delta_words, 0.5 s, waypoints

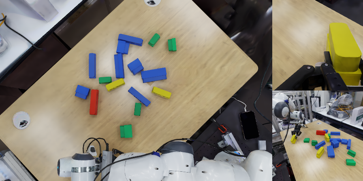R -33 1289 -259, 84 54 -4, -5 -1 -100, 31. Camera 1339, 0 100 7, 100 0 0

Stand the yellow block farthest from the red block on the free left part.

R left 2 down 3 near 3 tipright 1 close 31
